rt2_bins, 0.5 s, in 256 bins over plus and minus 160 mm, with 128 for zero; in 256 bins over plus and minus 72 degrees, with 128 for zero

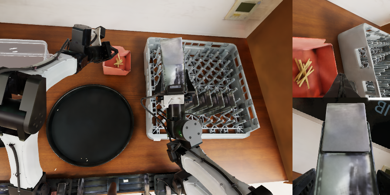R 327 -181 298, 95 3 30, -8 -92 37, 73. L 536 12 123, 52 -70 -50, -19 -66 73, 1. Camera 48 -12 760, 39 -15 -91, -3 -99 15

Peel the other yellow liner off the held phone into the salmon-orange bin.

0 123 125 137 126 121 127 109 137 130 119 133 129 125 255
